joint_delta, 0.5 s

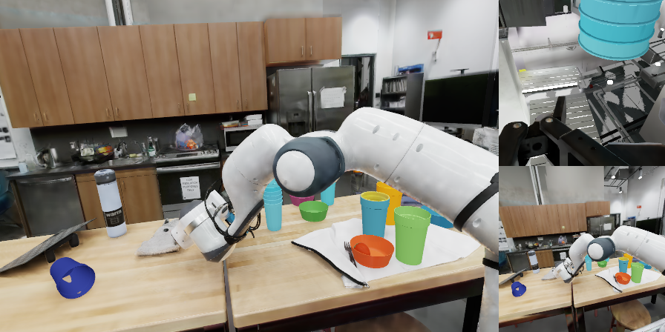R joints 41 63 2 -69 -95 58 125, 648 217 227, 32 -87 38, 94 34 -1, 88. Camera -199 452 489, 94 -23 -24, -26 -96 -8

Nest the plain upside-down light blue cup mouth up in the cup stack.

done
